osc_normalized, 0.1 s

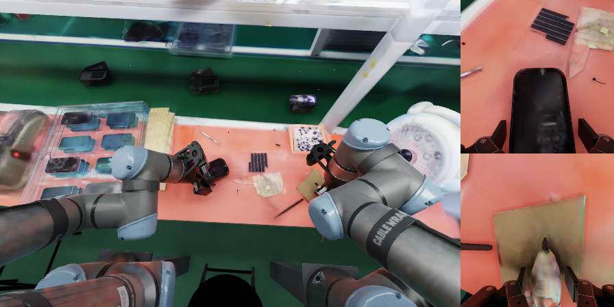R 287 -323 22, -16 -12 -98, 60 -80 0, 51. L 333 75 28, 24 -44 -87, -88 -48 0, 88. Camera 110 -25 673, 43 4 -90, 6 -100 -2

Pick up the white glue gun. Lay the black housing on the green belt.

[0.000, 0.000, 0.000, 0.000, 0.000, 0.000, 0.78, 0.001, 0.002, 0.001, 0.000, 0.000, 0.000, -0.08]
